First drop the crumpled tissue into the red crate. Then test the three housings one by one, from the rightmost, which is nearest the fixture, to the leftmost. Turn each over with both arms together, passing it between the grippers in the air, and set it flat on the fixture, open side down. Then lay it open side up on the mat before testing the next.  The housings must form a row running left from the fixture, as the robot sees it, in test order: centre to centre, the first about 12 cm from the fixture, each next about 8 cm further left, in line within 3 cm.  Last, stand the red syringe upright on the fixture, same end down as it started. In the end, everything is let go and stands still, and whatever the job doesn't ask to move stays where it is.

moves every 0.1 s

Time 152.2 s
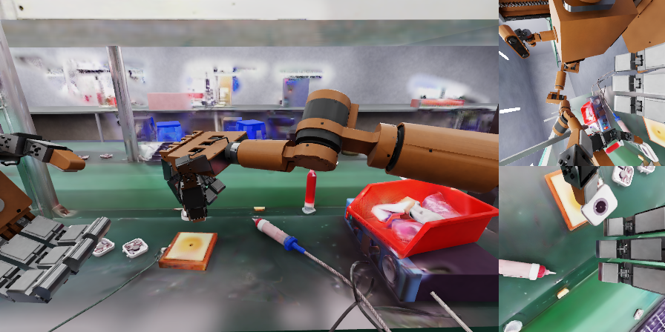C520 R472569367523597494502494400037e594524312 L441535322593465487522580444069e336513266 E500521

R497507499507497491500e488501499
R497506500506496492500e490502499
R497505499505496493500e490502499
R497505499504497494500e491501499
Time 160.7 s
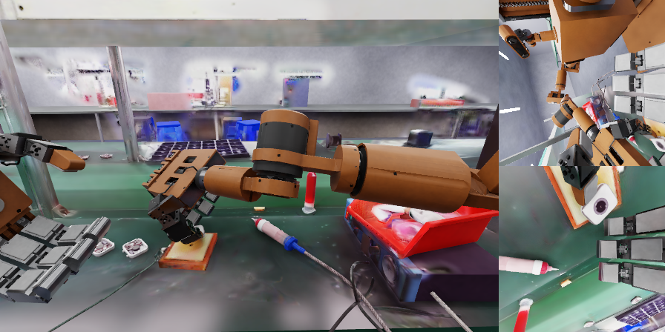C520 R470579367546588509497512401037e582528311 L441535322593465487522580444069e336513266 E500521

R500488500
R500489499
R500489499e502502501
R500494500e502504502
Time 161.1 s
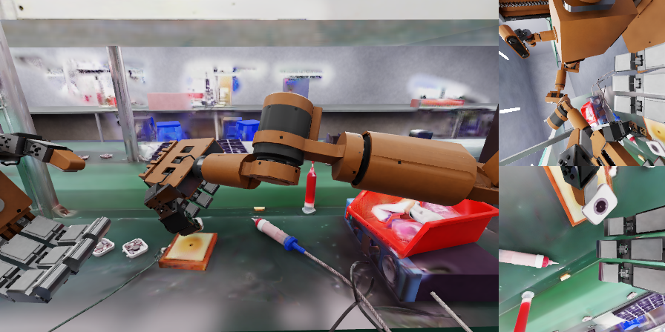C520 R470573367546588510498513401037e582526311 L441535322593465487522580444069e336513266 E500521

R500498500
R500501500
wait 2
R500500500e502501500
R500499501499501503500e504500501
R500498501498501505500e507500501
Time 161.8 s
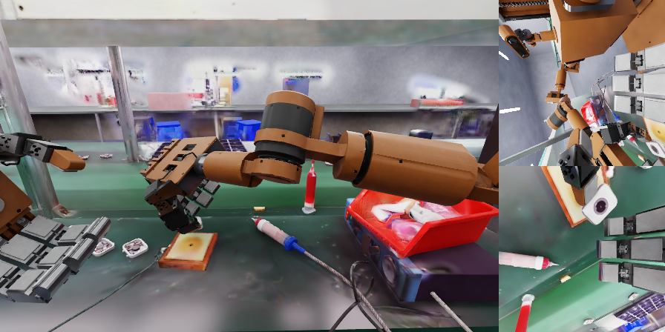C520 R470573367544590508496511401037e582527311 L441535322593465487522580444069e336513266 E500521

R501495502497501507500e509500502
R501494502496502509500e511500502
R501492503496503510500e512500502
R501490502494503512500e514500502
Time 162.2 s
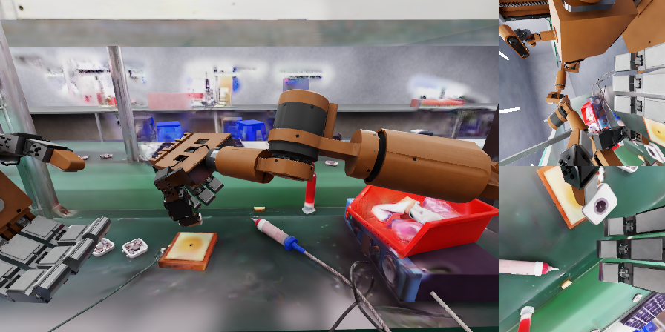C520 R470571368532595501492504400037e587526312 L441535322593465487522580444069e336513266 E500521

R501489501494502514500e517500503
R502487502494502514500e518500502
R503485502493502515500e519501502
R502483500492501516500e520501502
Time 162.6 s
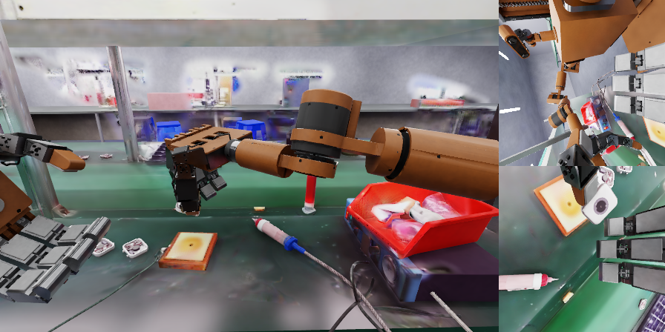C520 R470564368506599488489488401037e595526313 L441535322593465487522580444069e336513266 E500521

R503482500492501516500e521501501
R504481498492500516500e521501501
R505480497492499516500e522501500
R506479497492499516500e521501500
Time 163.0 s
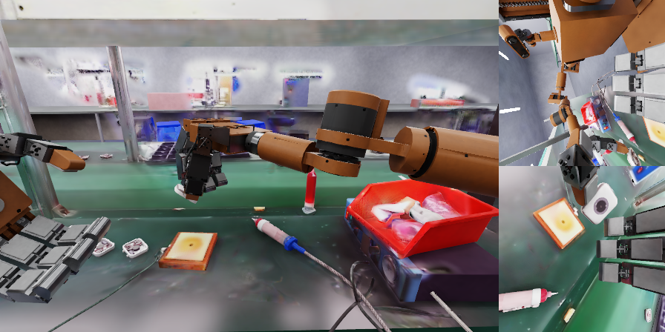C520 R471556366484596476494475403037e603527313 L441535322593465487522580444069e336513266 E500521

R507479496492499515500e520502499
R508479495492499514500e520502499
R508480494493498514500e519502498
R508482494493498512500e517502498
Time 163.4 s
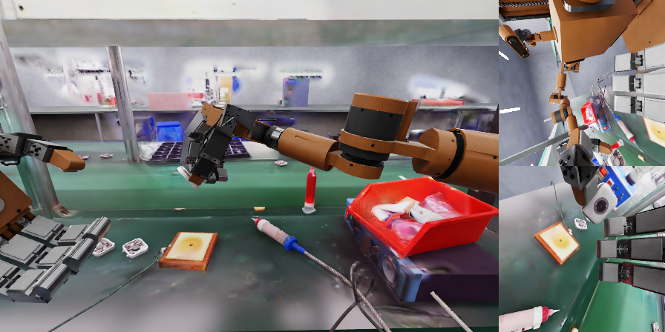C520 R474547363464586463504462408037e611527313 L441535322593465487522580444069e336513266 E500521

R509482494494498511500e516502498
R508485494494498510500e514502498
R507488495496498508500e512502498
R506490496497498506500e509501498
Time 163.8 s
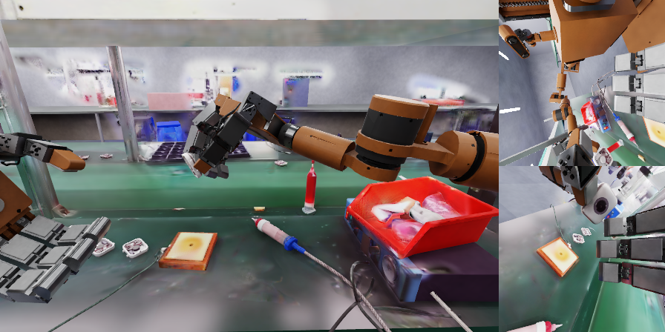C520 R477540360453575454514455412037e617528312 L441535322593465487522580444069e336513266 E500521

R505493497498499504500e507501499
R503496498498499503500e504501499
Re501501500
hold
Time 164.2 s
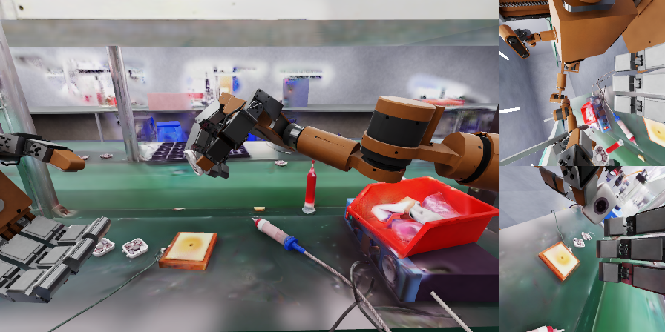C520 R478538359451572451517453413037e619528311 L441535322593465487522580444069e336513266 E500521

hold
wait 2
L506501508501498499500e504496502
L521501527503493499500e515485505
L537501546506488499500e530472511
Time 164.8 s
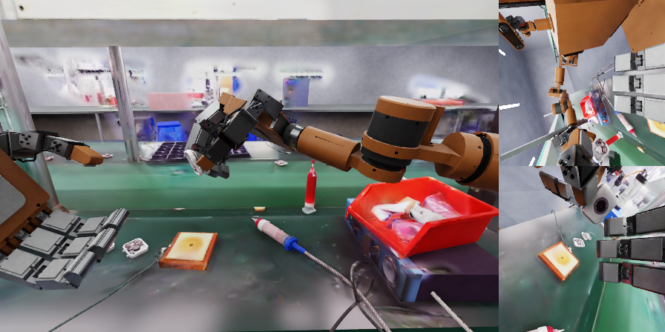C520 R478538359451572451517453413037e619528311 L447535330593465492527582449069e341509267 E500521

L547504554509487498500e540467514
L550507551509489497500e544470515
L545508539507492497500e541476514
L530506523505496498500e527486510
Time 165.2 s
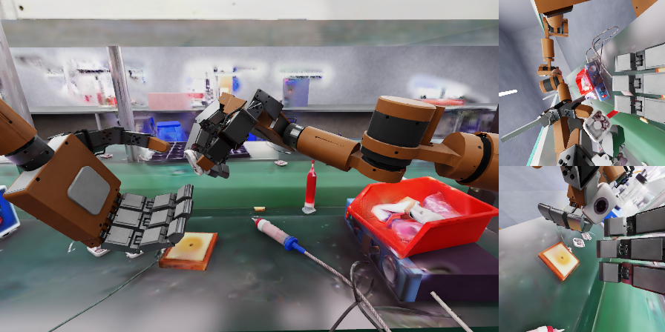C520 R478538359451572451517453413037e619528311 L466536349592461502537586464069e357497273 E500521

L512504508e511495504
L502502502
hold
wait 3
L505500504e505499503
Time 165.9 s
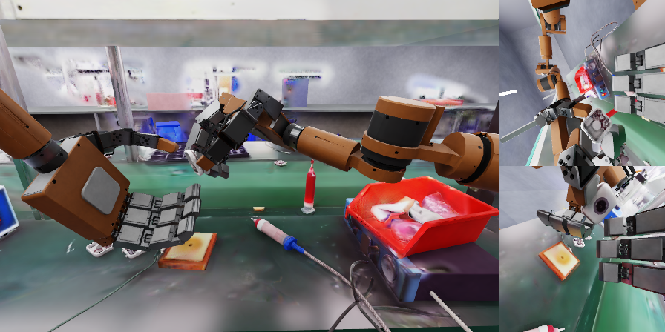C520 R478538359451572451517453413037e619528311 L468537351592461502537586465069e360496274 E500521

L515498511e516496510
L517499512e517496511
L509501505e509499506
L502501501
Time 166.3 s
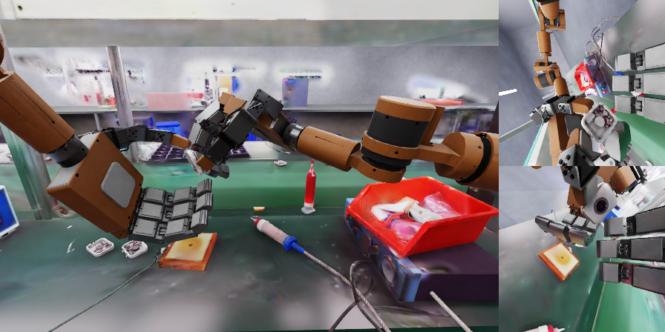C520 R478538359451572451517453413037e619528311 L472536355592461502537586465069e364495277 E500521

hold
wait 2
L500501499500500500477
L500500500500500500477
hold
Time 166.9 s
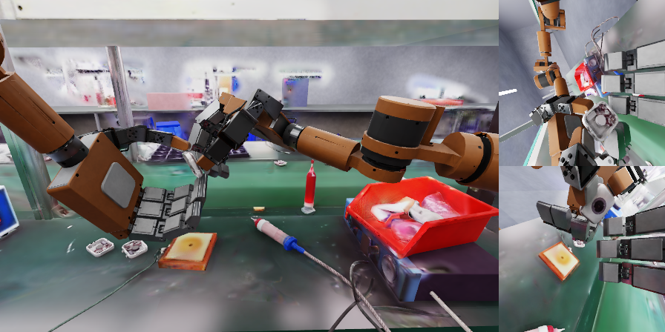C520 R478538359451572451517453413037e619528311 L472536355592461502538586465045e364495277 E500521

hold
hold
hold
hold
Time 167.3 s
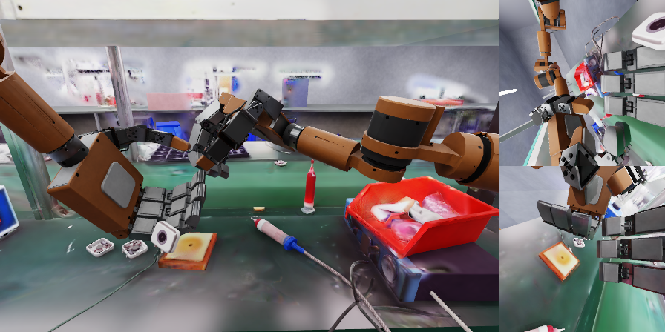C520 R478538359451572451517453413037e619528311 L472536355592461502538586465045e364495277 E500521

hold
hold
hold
hold
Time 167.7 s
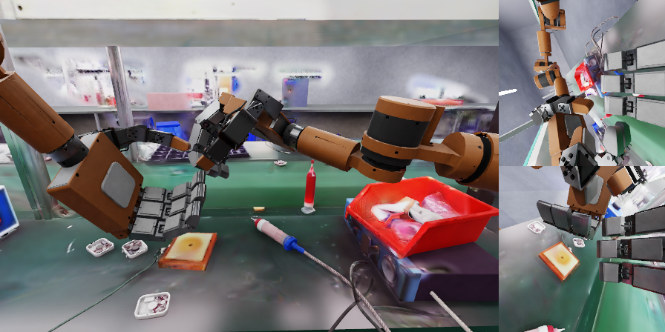C520 R478538359451572451517453413037e619528311 L472536355592461502538586465045e364495277 E500521

hold
hold
R500500500500500500533 L500501500500500500525
R500500501500500500533 L500501500500500500525
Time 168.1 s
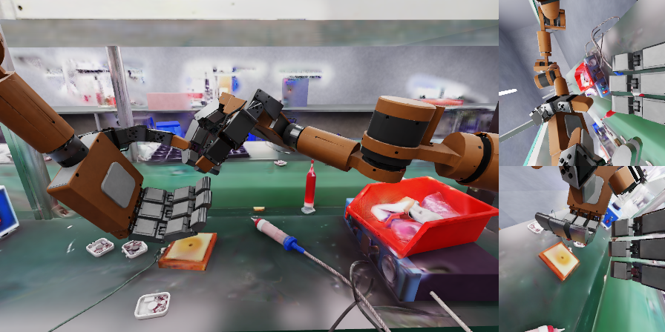C520 R478538359451572451517453413066e619528311 L472536355592461502538586465067e364495277 E500521

R500500500500500500508 L500501500500500500506
hold
hold
hold
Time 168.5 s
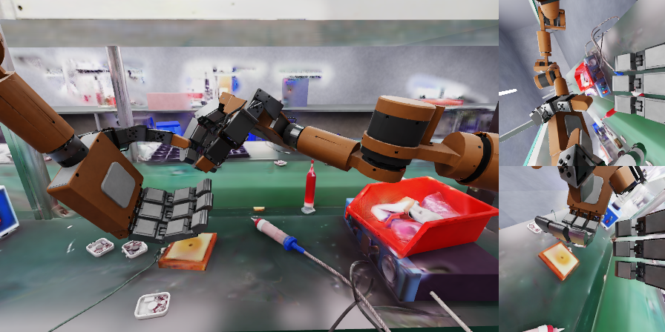C520 R478538359451572451517453413069e621527311 L472536355592461502538586465069e364495277 E500521

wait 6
R510496503502501499500e507496496
R537486509507503497500e528487484
R566474513511505496500e550481470
R584466511514507496500e562481457
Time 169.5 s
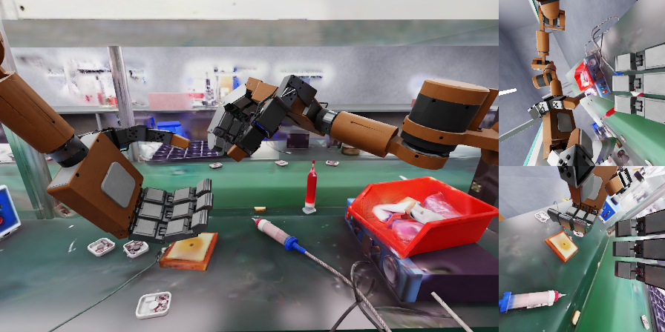C520 R498531363452580463510463408069e633523303 L472536355592461502538586465069e364495277 E500521

R587466503513507497500e562487450
R575472498510506498500e552494453
R546483496506503499500e532499469
R518492498503501500500e512501487
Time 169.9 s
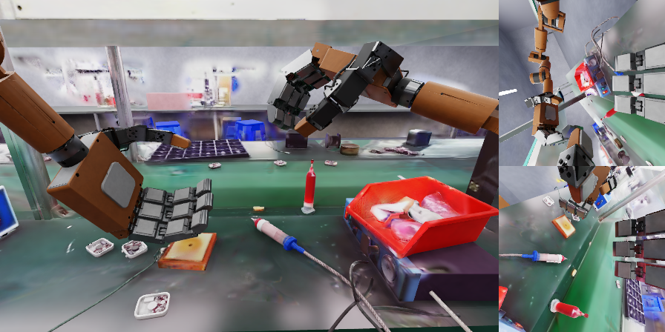C520 R524521363452585477502476403069e652519287 L472536355592461502538586465069e364495277 E500521

R503498498
hold
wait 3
B498496497
B497491494
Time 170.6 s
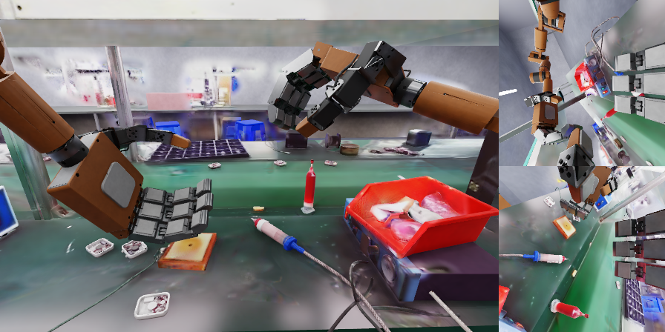C520 R524521362453585477503476403069e653519286 L472536355592461502538586465069e365495277 E500521

B495487491
B494483490
B494481488
B494481488
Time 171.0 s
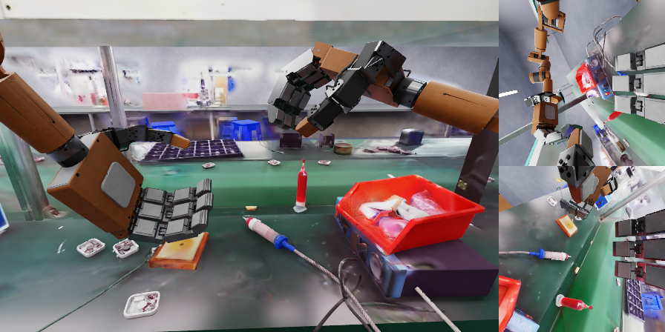C521 R527519360452585478501476403069e654518283 L475535353592461501537586465069e366494277 E500521

B494481488
B494481487
B494481487
B494481487
